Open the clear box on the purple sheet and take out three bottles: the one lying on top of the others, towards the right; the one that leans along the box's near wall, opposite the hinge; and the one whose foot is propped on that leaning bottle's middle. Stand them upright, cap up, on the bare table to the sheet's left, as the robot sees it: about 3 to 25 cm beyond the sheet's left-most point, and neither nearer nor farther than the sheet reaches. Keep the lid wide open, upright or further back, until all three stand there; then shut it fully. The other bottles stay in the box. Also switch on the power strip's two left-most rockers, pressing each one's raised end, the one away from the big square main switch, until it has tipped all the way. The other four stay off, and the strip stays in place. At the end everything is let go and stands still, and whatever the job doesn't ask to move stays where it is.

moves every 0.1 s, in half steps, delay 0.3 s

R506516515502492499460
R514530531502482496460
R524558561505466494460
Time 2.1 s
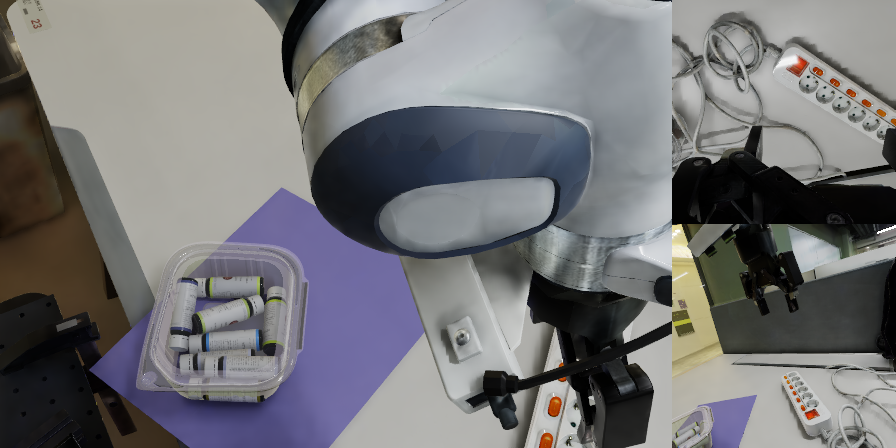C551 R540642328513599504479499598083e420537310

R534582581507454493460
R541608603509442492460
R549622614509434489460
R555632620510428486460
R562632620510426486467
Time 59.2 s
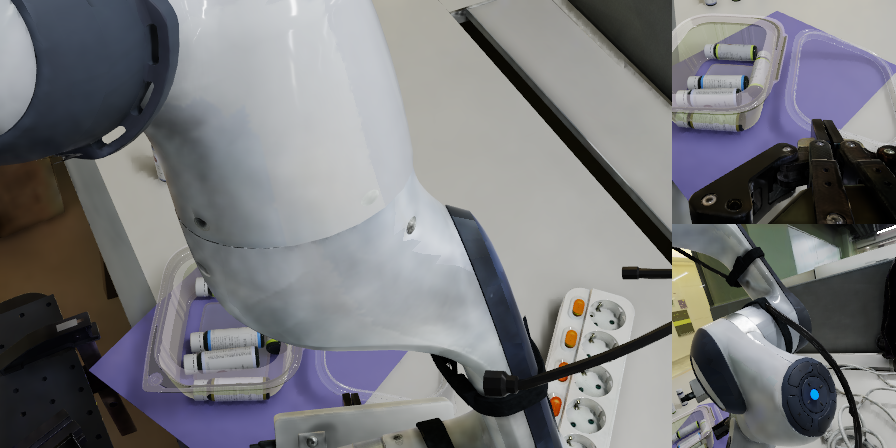C551 R504700353490551586599503509000e471558329

R502530503504496495500
R505504504505498494500
R509484506507500493500
R507476507507500493500
R505474507507500493500
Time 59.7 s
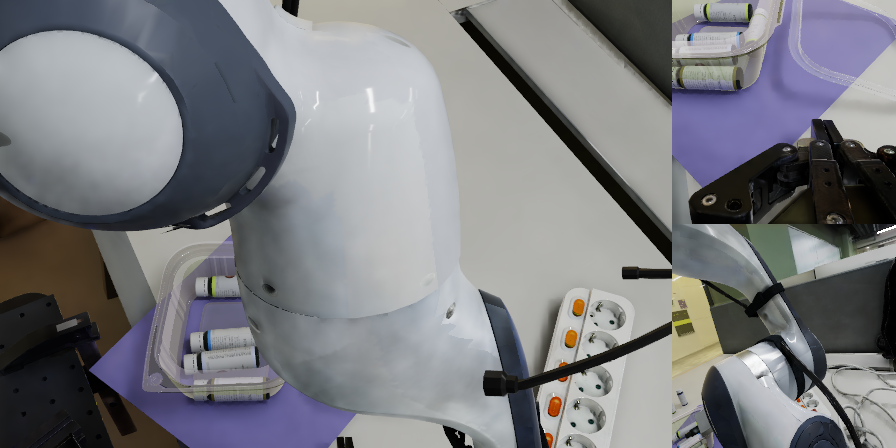C551 R503713350492552585600504507000e480566329

R503476505505502494500
R502478503504502495500
R499482503
R497486502
R494492502
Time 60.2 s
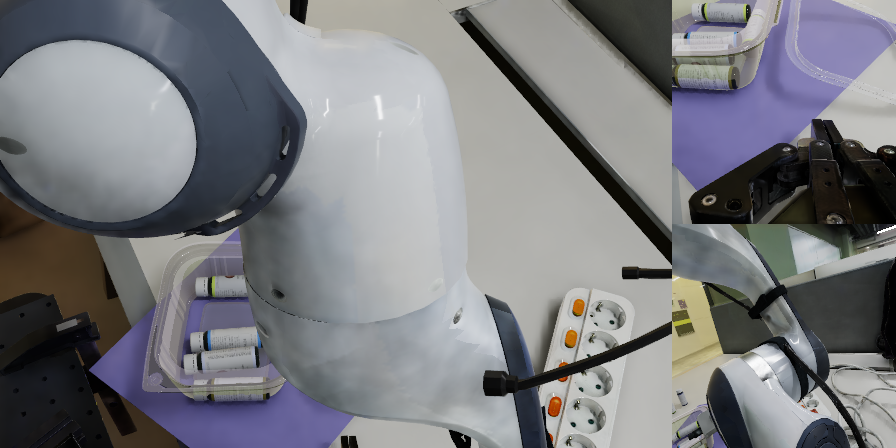C551 R504713350492551586600502508000e481567329

R493498500
R496502498
R498504497
R501504497
R501504497
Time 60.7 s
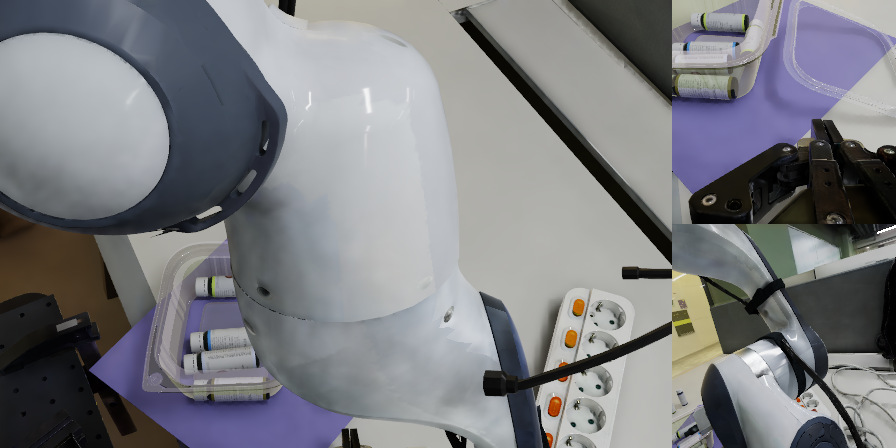C551 R504710351494550587600500507000e479565328

R501504497
R501504497
R501504497
R501504497
R501504497
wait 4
R505512514500496500500
R508524529500494500500
R511532541500492500500
R511542551501490502500
R506538559499490503500
R503534561499492503500
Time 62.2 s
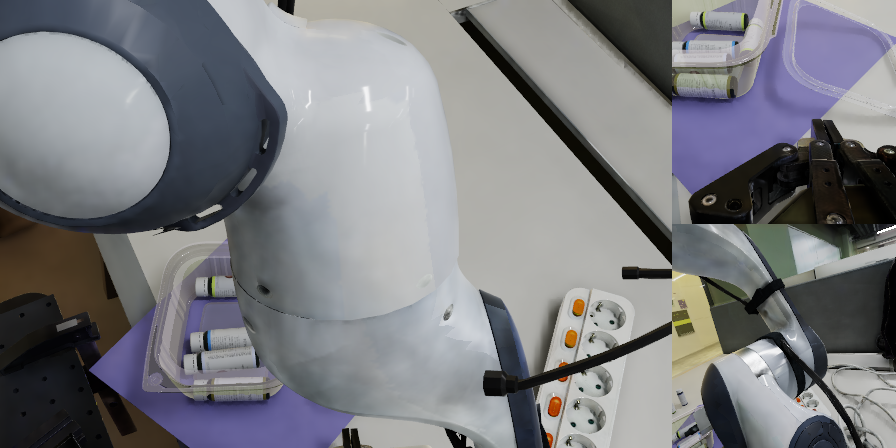C551 R504711352494550586600500507000e479566328

R501524562
R501518562
R502514545
R502510528
R507490514
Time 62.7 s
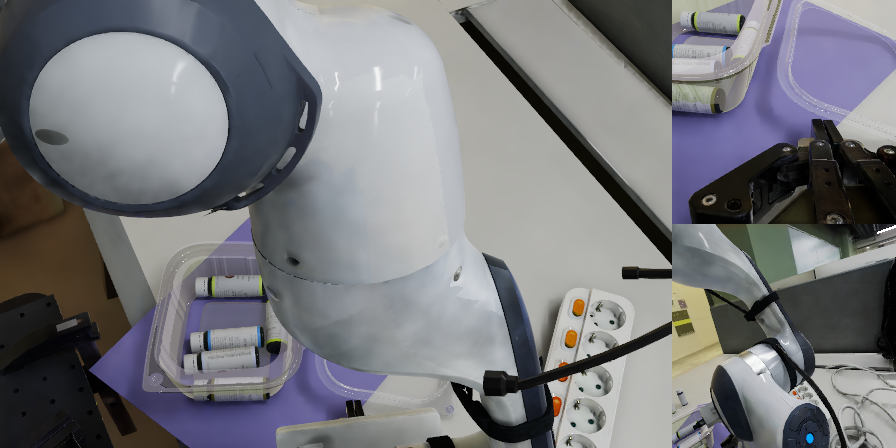C551 R505714362490550586599499512000e481569333

R512470507
R513452505
R513436505
R502422503
R489414502
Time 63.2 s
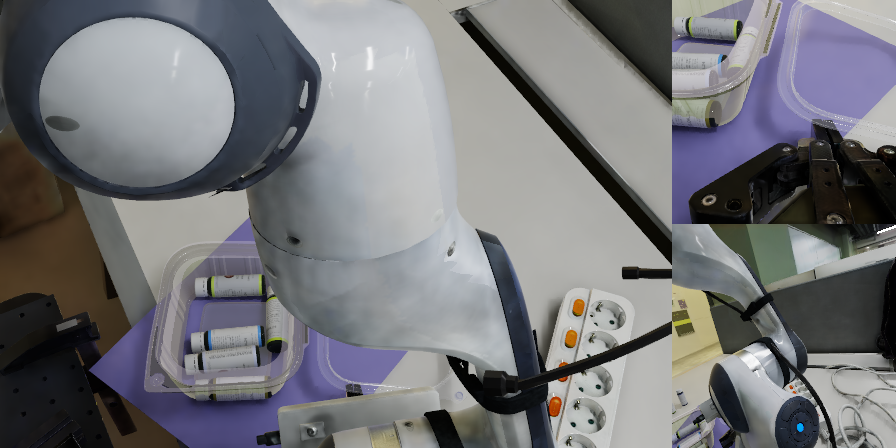C551 R506714366490550586599499512000e479568335

R467412501496492505500
R450410501493486505500
R429418502491476504500
R416426504487468502500
R406442504483462500500
